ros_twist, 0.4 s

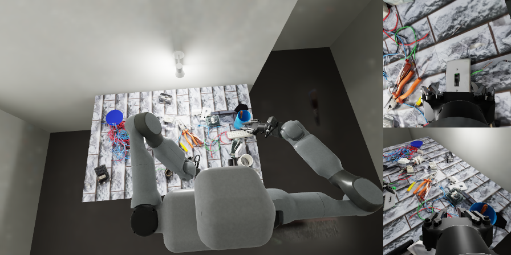R 439 -274 230, 38 56 -74, 83 -55 0, 29. L 259 57 46, 24 -7 -97, -92 30 -25, 84. Camera 53 41 1354, 33 -1 -94, -7 -100 -1

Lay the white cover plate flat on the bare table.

right_twist: {linear: {x: 0.000, y: 0.000, z: 0.000}, angular: {x: 0.00, y: 0.00, z: 0.00}}
right_gripper: {position: 0.030}
left_twist: {linear: {x: 0.005, y: -0.001, z: -0.047}, angular: {x: 0.01, y: 0.01, z: 0.01}}
left_gripper: {position: 0.080}
